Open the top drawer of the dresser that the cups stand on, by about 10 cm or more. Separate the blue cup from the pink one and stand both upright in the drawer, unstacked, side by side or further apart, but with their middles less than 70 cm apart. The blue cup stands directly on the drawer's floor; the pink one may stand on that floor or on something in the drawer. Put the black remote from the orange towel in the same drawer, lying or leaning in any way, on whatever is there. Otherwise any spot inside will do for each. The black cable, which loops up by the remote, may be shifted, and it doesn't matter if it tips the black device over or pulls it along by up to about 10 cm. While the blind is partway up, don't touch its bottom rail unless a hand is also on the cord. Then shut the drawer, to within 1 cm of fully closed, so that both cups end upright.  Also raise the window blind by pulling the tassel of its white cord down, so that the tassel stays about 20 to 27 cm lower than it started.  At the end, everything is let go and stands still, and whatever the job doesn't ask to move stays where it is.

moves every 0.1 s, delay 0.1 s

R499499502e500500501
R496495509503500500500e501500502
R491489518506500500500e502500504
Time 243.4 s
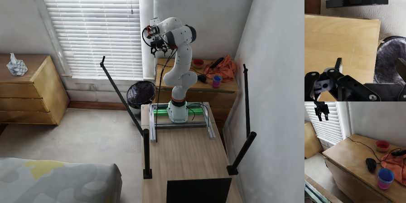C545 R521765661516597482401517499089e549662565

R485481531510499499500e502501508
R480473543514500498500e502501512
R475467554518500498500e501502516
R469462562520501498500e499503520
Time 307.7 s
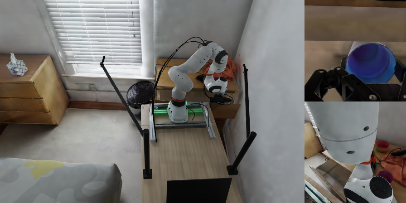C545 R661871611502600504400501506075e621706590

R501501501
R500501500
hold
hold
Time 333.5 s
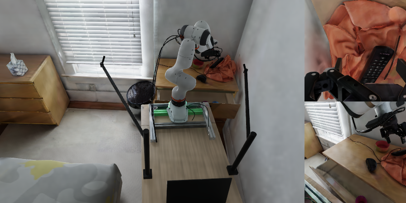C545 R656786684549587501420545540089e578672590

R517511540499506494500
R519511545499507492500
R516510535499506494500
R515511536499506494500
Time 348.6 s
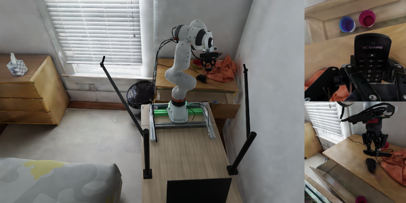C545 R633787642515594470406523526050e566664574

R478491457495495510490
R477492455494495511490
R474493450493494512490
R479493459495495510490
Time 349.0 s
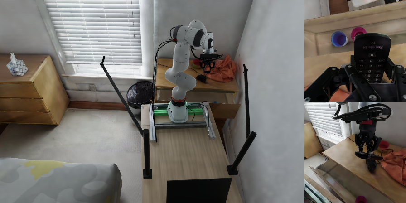C545 R628786633508594465403516521050e563663570

R479497458496495508490
R478500455496495508490
R476503450494495508490
R480502458496496506490
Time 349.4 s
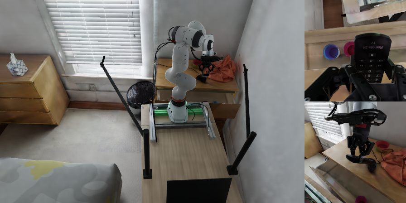C545 R623787622502592460402509516050e561662566

R480505459496497505490
R481508458496496504490
R480512453495496503490
R485509460496496502490
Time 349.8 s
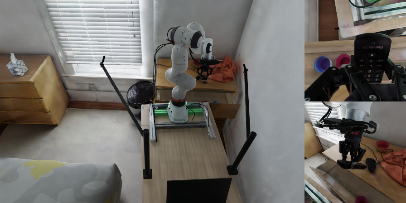C545 R616791611497589454401503513050e558662563

R487513460496496501490
R490517461496495501490
R490523459496494500490
R494519467498494500490
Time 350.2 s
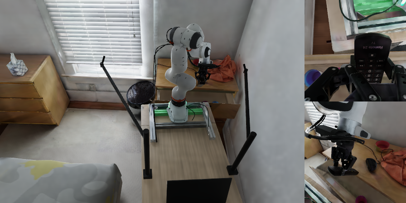C545 R611796601495586449401501510050e557662562

R497526475499495500490
R500533483500495500490
R502542487500495500490
R502536489500496500490
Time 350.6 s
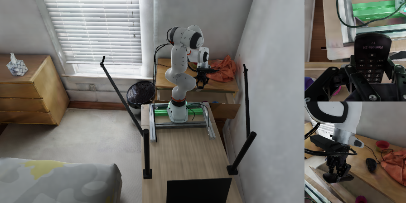C545 R609805596497586449400500506050e559662564

R503540494
R505542500501498499490
R506543503
R506546507502499499490
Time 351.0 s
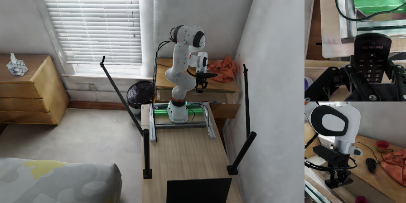C545 R608816596497586450400499504050e566664572

R507547512503499499490
R508536511503499499490
R509536515505499499490
R509538518507499498490
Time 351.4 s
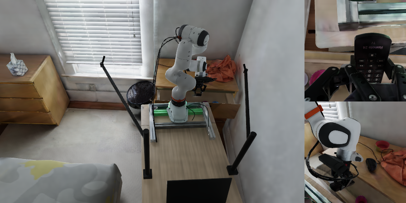C545 R608827599497588453400497502050e574667581

R509529514506499498490
R508529514508499498490
R508529516510499498490
R508531519515498498490
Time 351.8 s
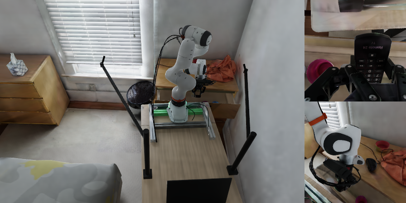C545 R609836605498592461400498501050e581671587

R507533520518498498490
R505534518522498499490
R502534514524498499490
R499533510524498499490
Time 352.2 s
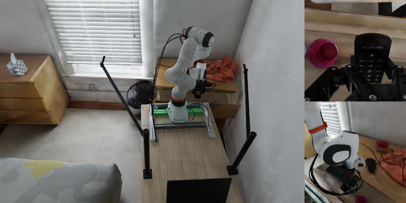C545 R612845613500598482400500498050e588677593

R497532507522498500490
R495536505516498500490
R495541505511498500490
R496543504506498500490
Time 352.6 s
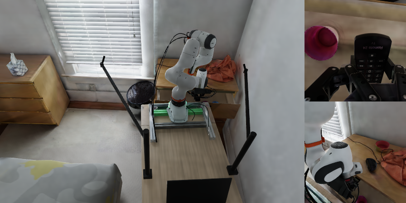C545 R612853615501600500400501498050e594686601

R500543504503498499490
R503533503
R504528502
R505523502
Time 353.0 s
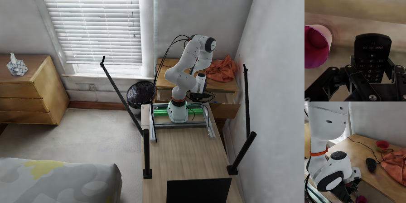C545 R610865616500600504400500497050e598700612

R505519501
R504514501
R502512501
R501510501e503512505
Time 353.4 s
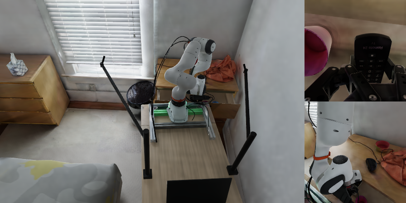C545 R611870616500600504400501497050e600706616

R501510501e503511504
R499510502
R499509502
R500509501
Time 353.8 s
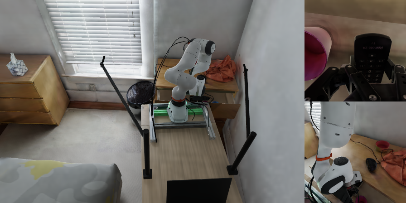C545 R612873616501600503400501497050e600709617

R501506500
R500504500
R500503500
hold
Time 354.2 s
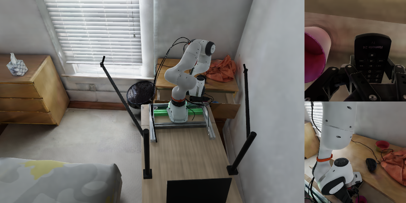C545 R612875617501600504400501497050e600711618

hold
R500501500501499500517
R499501499500499500517
R499500499500499500517
